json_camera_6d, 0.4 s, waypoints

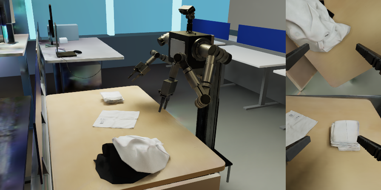R -103 -140 2300, -73 68 -6, -38 -34 86, 92. L 115 79 1555, -27 94 22, 36 -11 93, 92. Base. Head 0 34. Camera 862, 0 -94 -34
{"right": {"position": [-0.103, -0.140, 2.300], "rotation": [-0.561, -0.651, -0.511, -0.381, -0.344, 0.858], "gripper": 0.092}, "left": {"position": [0.115, 0.079, 1.555], "rotation": [-0.893, -0.328, 0.307, 0.360, -0.114, 0.926], "gripper": 0.092}, "base": [0.000, 0.000, 0.000], "head": [0.000, 0.588]}

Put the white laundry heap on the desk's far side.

{"right": {"position": [-0.103, -0.140, 2.300], "rotation": [-0.562, -0.650, -0.511, -0.381, -0.345, 0.858], "gripper": 0.092}, "left": {"position": [0.115, 0.079, 1.555], "rotation": [-0.893, -0.329, 0.307, 0.361, -0.116, 0.925], "gripper": 0.092}, "base": [0.019, -0.006, 0.000], "head": [0.000, 0.588]}
